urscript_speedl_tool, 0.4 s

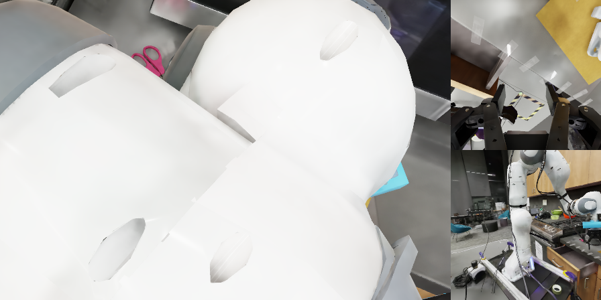R 310 791 342, 16 98 -10, 93 -11 36, 59. Camera 1008, 27 86 43, 95 -30 0

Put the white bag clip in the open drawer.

speedl(in_tool([0.028, 0.116, -0.027, 0.13, 0.23, 0.39]), a=5)
rq_move(83)
